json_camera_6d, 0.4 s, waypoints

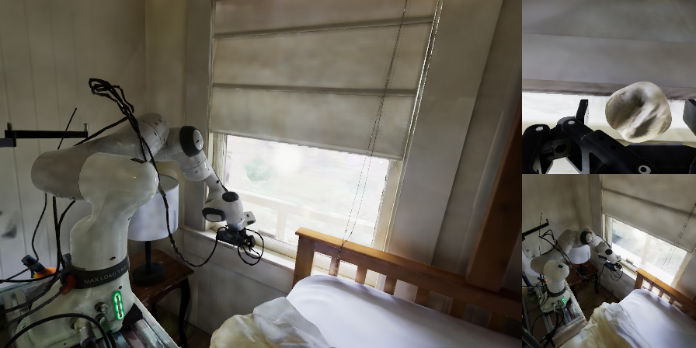R -91 370 1284, 13 80 59, -90 -16 40, 88. Camera 568, 9 -97 -23
{"arm": {"position": [-0.091, 0.370, 1.284], "rotation": [-0.415, 0.581, -0.700, -0.901, -0.157, 0.404], "gripper": 0.088}}

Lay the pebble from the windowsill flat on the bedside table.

{"arm": {"position": [-0.090, 0.367, 1.290], "rotation": [-0.427, 0.581, -0.692, -0.897, -0.176, 0.406], "gripper": 0.088}}
